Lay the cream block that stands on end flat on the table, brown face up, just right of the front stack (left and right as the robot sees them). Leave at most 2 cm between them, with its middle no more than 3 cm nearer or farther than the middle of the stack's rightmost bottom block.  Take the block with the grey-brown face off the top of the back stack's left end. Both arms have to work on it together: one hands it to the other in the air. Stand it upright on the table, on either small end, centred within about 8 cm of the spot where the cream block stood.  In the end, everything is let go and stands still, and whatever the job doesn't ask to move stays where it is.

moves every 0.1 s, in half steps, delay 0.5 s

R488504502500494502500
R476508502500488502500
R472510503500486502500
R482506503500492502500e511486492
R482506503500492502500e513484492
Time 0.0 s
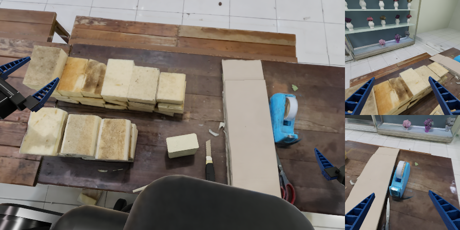C572 R613664280485560578598499520101e585637173 L416631326557526578581497442101e398643220

R476512500500486502500
R472512501501486504500
R472510503501486504500
R474508505500486502500
R474508505500486502500e514488500
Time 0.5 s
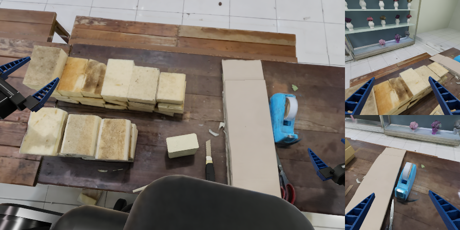C572 R608665281478559577596500528101e586636173 L416631326557526578581497442101e398643220

R472508503502486502500e516486497
R474512501500486502500
R472512501501486504500
R472510503501486504500
R482506503500492502500
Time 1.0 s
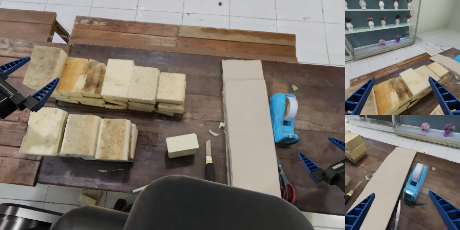C572 R601667281466558574591501540101e587636174 L416631326557526578581497442101e398643220

R480506503500490502495e514486501
R474508503500486502495e519484503
R474514501498486502500
R472510503500486502500
R472508505502486502500
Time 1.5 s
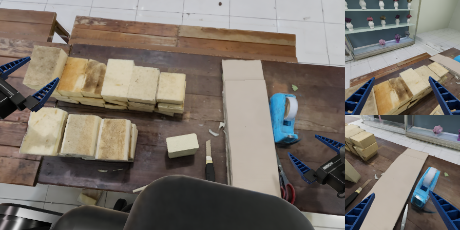C572 R594669282456556570586502551101e589634176 L416631326557526578581497442101e398643220

R482506503500490502500
R480506503501490504500e515488505
R474506503502488502500e518486507
R474512501500486502500
R472510503500486502500
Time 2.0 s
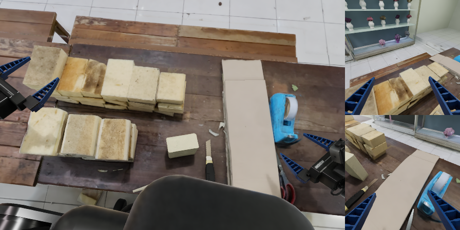C572 R587671283447555565579503561097e592633178 L416631326557526578581497442101e398643220

R472508505500486502500
R482506501500490502500e514488510
R482506503500490502500e516486509
R478512500500488502500
R472510503501486504500
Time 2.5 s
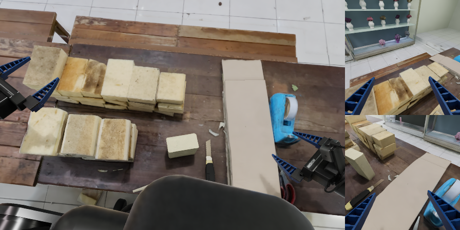C572 R581673283439553560572504570097e595632181 L416631326557526578581497442101e398643220

R470508503501486504500
R470508505500486502500e514492522
R480506503500490502500e517486513
R484506501500490500500
R476508502500488502500
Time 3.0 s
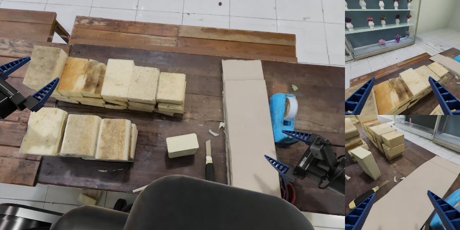C572 R575675284432551553564504577097e597631185 L416631326557526578581497442101e398643220

R472508503503486504500
R470508505503486504500
R470508505500486502500e515490528
R480506503500490502500e518482519
R484508501500490500495
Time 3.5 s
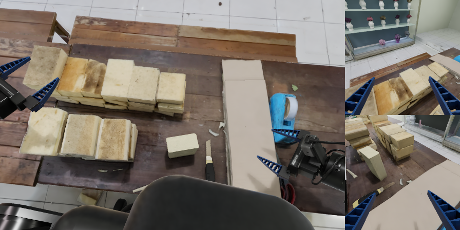C572 R568677285426549546555505584097e599631189 L416631326557526578581497442101e398643220

R478510502500488502495
R472508503500486502500
R472508503500486502500
R472508505503484504500e508494533
R480506503500490502500e512486524
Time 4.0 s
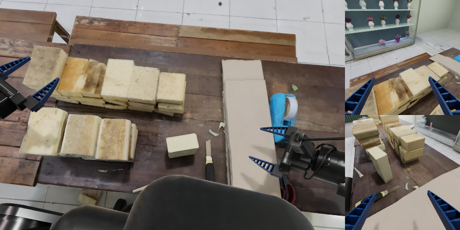C572 R562678285420547537545504589095e601630195 L416631326557526578581497442101e398643220

R484508503500492500500
R476508502502488502500
R470508503500486502500
R472508505500484502500e503494538
R472508505503484504500e503492540
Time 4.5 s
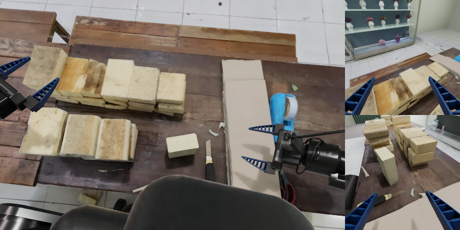C572 R555680286415545528533504594092e601631203 L416631326557526578581497442101e398643220

R484508503500492500500
R482506501500492500500
R474508503500486502500
R470508505501484504500
R471508507503486504500e497492541
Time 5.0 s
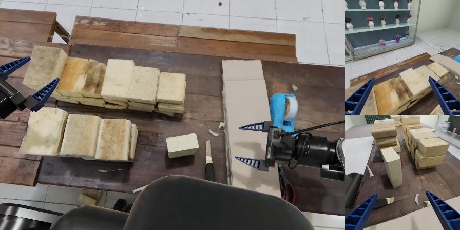C572 R549682286412543518522503598092e601631210 L416631326557526578581497442101e398643220

R472508505502486502500e501488538
R486508500500490498500
R484504503500492502500
R482506501500490502500
R478506502500490502500e495492531
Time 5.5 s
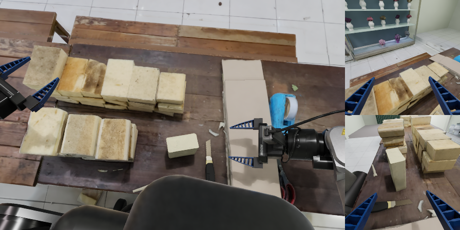C572 R542684287409541509511503599092e599632218 L416631326557526578581497442101e398643220

R480506503500490502500e497488531
R488510500500492498500
R486504502500492500500
R486504500500492502500
R488504502500494502500
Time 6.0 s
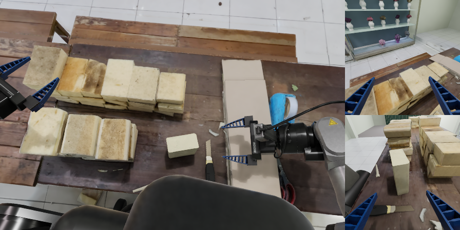C572 R537686287408539501501502600092e598631225 L416631326557526578581497442101e398643220

R490504502500496500500e501488518
R494502501e507482515
R498504498500496498495
R494504499502494500495
R490504502
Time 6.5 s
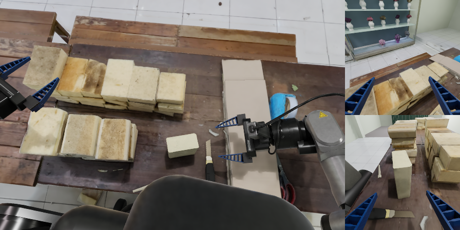C572 R534687288408539494494501600092e596630231 L416631326557526578581497442101e398643220

R490504502500496500500
R492504499500494500500e496490521
R490502500e496488523
R494506501500496498500
R494504501500494500500
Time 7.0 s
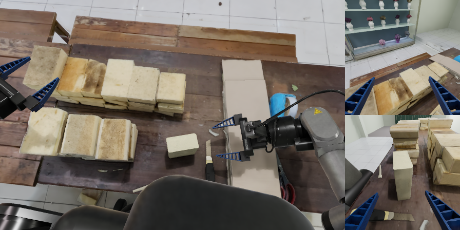C572 R532688288408538491491500600088e595628235 L416631326557526578581497442101e398643220

R490502502500494502500
R492502501
R496502501
Re501492508
Re501492508
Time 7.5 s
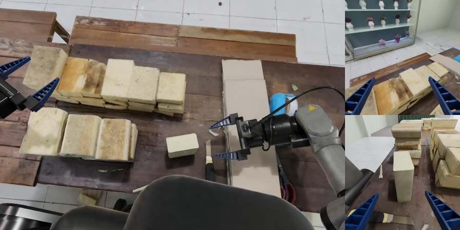C572 R529688288408538488487500599088e594627238 L416631326557526578581497442101e398643220

R504504499
hold
hold
hold
hold
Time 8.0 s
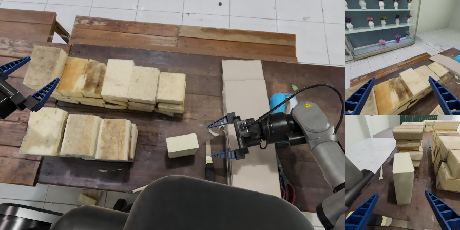C572 R528688288408537486485500599088e592627240 L416631326557526578581497442101e398643220

hold
hold
R496510501500498500494
R490522502500498500494
R484526503
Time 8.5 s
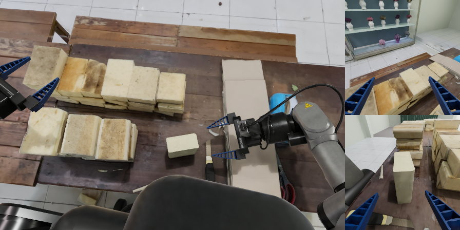C572 R528689288408537486485500599088e592627241 L416631326557526578581497442101e398643220

R490518502
R487516498500498500492
R481520497500498500492
R477522498
R480520500e482500515
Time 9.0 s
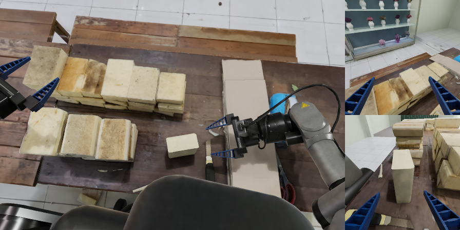C572 R527692289408537485484500599082e590628242 L416631326557526578581497442101e398643220

R482518499e485498517
R485516495500496498495
R481510497500498498495
R481508497
R482506493
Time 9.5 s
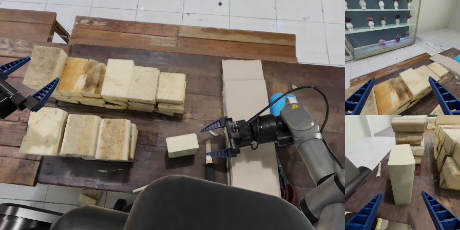C572 R523696289408537485484500599075e585630245 L416631326557526578581497442101e398643220

R484508493
R485506495
R485506495
R487506494
R487504494
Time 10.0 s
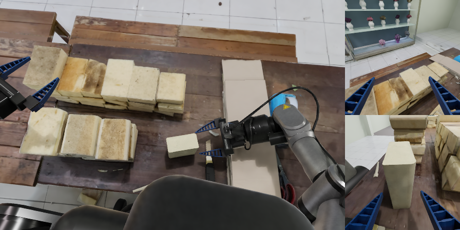C572 R519699289409538485483500599070e583630246 L416631326557526578581497442101e398643220

R491502495
R491502495
R489504496
R487504494
R489504494
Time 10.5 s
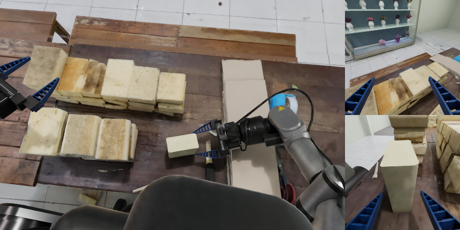C572 R516701288409538485483500599070e582631246 L416631326557526578581497442101e398643220

R489506494e495496509
R487506496e495496509
R493506495
R491504497
R491502495
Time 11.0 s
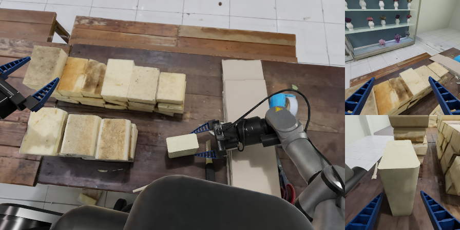C572 R514701288409538485483500599070e582632246 L416631326557526578581497442101e398643220

R493502495498500502460
R495502497498500502460
R498500498500500500460
R498500498500498500460
R500500498500498500460
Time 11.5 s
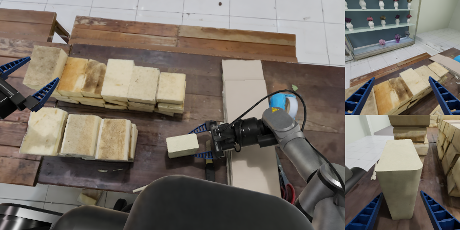C572 R512702288409538485483500599070e581631247 L416631326557526578581497442101e398643220

R498500500500500500460
hold
hold
hold
hold
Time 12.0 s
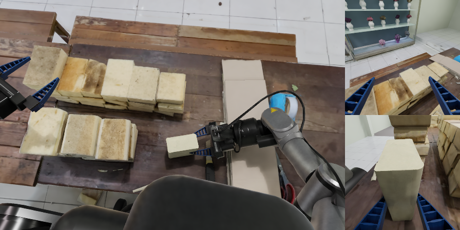C572 R511703287409538484483500599047e581632247 L416631326557526578581497442101e398643220

R498484498508498499490
R498470498517498495490
R494468499527496493490
R487470498532494494490
R481480497533494494490
R479492498535494492490
R477496496535494492490
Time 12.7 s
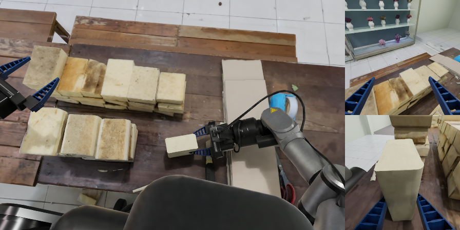C572 R511701287409540485482496598047e584630246 L416631326557526578581497442101e398643220

R477498496535494494490
R479500496535494492490
R479500496535494492490
R477496494535494492490e510506478
R477498494535494492490e508508478
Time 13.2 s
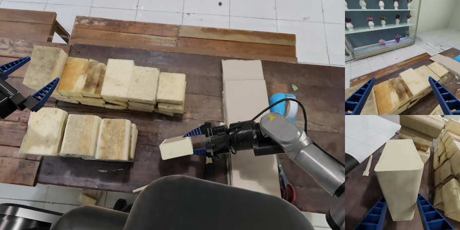C572 R507697288413550495477469592047e594625240 L416631326557526578581497442101e398643220

R473496499535494494490
R473500497535494494490
R470502493533494492490
R470504493531494492490
R481500495520496497490
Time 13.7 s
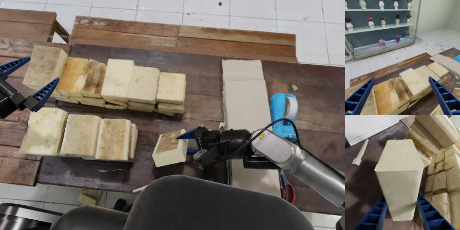C572 R502697288418557509468442575047e598624235 L416631326557526578581497442101e398643220

R479500496520496497490
R474502501529494493490
R475500494522494496490
R477500496520496497490
R477502498522498496490
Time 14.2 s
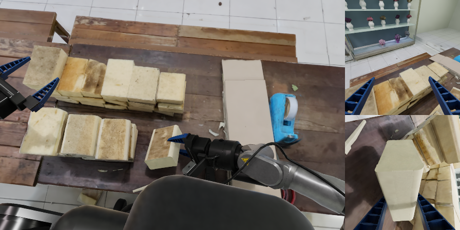C572 R496697288421557522461425553048e598625234 L416631326557526578581497442101e398643220

R475500498522498498490
R485498497510500500490
R487500498510500498490
R484502503516498497490
R481502497514498500490
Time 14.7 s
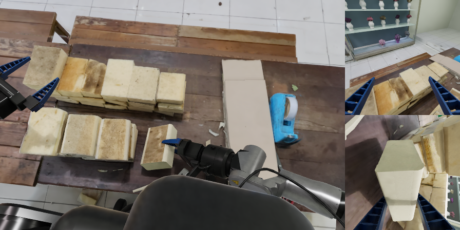C572 R491698288424556531454418535048e596629232 L416631326557526578581497442101e398643220

R486504500514498498490
R492502501508500499490
R494504501506500499490
R494506503508500499490
R492506501508500499490
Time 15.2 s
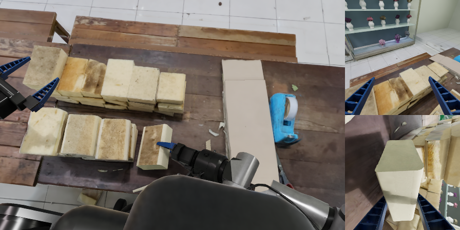C572 R487699288424554538451416522048e592637224 L416631326557526578581497442101e398643220

R494506501508500499490
R494506501506498501490
R494506503506498501490
R494506503506500499490
R494506501506500499490
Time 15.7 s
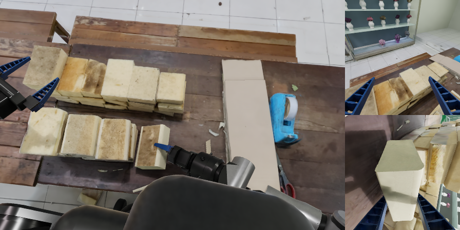C572 R485700288425552541449415515048e589641221 L416631326557526578581497442101e398643220

R496506501
R496506501504500499490
R494508501506498499490
R496508501506500499490
R496504501
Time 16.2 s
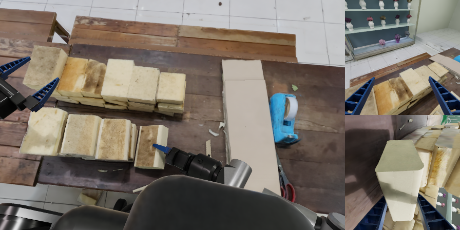C572 R484702288425550544448415509048e588642219 L416631326557526578581497442101e398643220

hold
hold
hold
hold
hold
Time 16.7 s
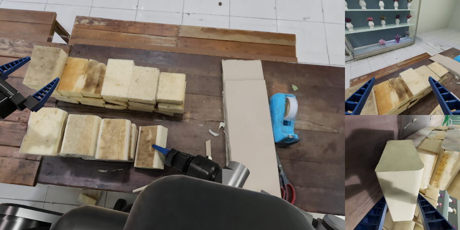C572 R483704288426549545447415505048e586644218 L416631326557526578581497442101e398643220

hold
R500502502500500500540
R500502500500500500540
R500504500500498500540
R500506500500498500526 Le485482482
R500508500500500500511 Le482480481
R498506500 L500506498
R488504500
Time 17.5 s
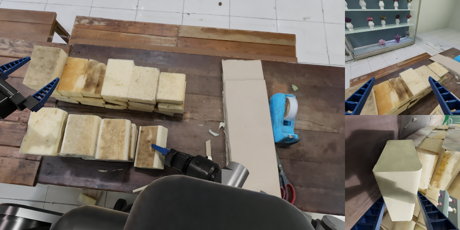C572 R483704288426549546447415505064e585644218 L416631326557526578581497442101e397642220

R480504500
R482504501
R486504500 Le487486486
R494502501 L496504501498498500500e485482486
L490510500494496503500
